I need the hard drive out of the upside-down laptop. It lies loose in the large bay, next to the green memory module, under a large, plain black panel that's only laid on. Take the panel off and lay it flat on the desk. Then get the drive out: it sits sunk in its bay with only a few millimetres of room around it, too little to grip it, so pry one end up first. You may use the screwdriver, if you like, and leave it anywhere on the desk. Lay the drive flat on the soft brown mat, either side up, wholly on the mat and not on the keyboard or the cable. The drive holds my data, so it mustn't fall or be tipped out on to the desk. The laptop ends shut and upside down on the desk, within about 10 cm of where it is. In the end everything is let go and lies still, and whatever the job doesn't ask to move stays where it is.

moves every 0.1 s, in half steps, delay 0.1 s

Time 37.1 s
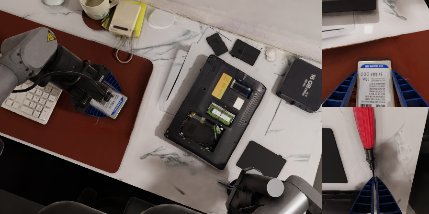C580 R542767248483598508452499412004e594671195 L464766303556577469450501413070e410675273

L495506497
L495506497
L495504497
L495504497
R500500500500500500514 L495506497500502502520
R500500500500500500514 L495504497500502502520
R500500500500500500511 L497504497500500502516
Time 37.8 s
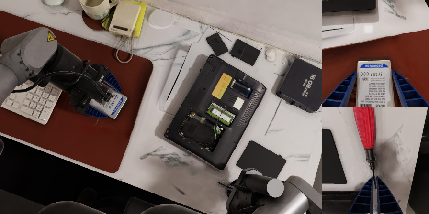C580 R542767248483598508452499412010e594671195 L464767302555578469450501413078e410675273

hold
hold
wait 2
R500486500 L498482500
R500470500 L498466500
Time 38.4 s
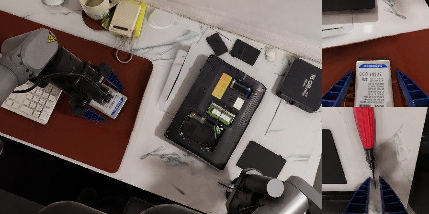C580 R542767248483598508452499412017e594670195 L464766302555578469450501413087e409674272

R499446504 L495446505
R499430504 L491432508
R500438508 L490444508
R499452506 L493462506
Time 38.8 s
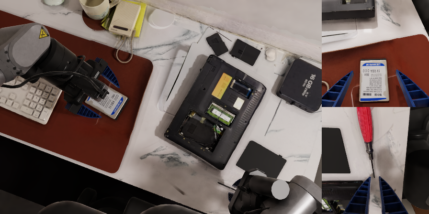C580 R542757247483598507452498412017e597667194 L462756303554578469450500413087e402670272

R499476504 L498482502
R499490504 L503492503
L504496501
L504496501
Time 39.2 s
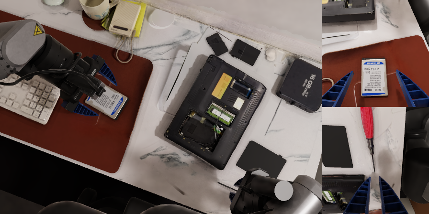C580 R542752248483598508452499412017e599666195 L461753303554578469450501413087e400668271

L502496502
L502496502
hold
hold
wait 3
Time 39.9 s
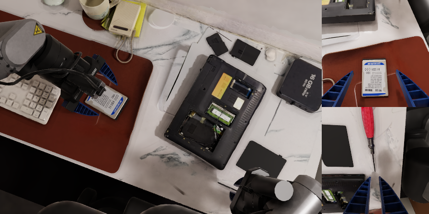C580 R542752248483598508452499412017e599665195 L461753303554578469450501413087e400668271

hold
hold
hold
hold
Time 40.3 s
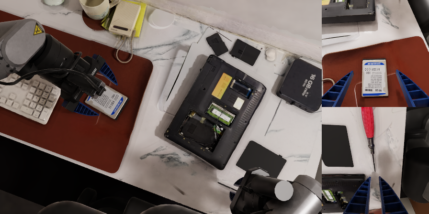C580 R542752248483598508452499412017e599665195 L461753303555578469450501413087e400668271

hold
hold
hold
hold
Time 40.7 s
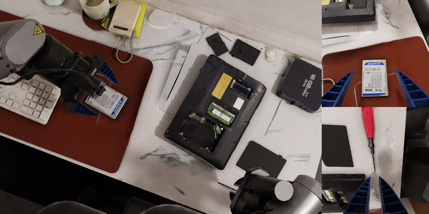C580 R542752248483598508452499412017e599665195 L461753303555578469450501413087e400668271

done
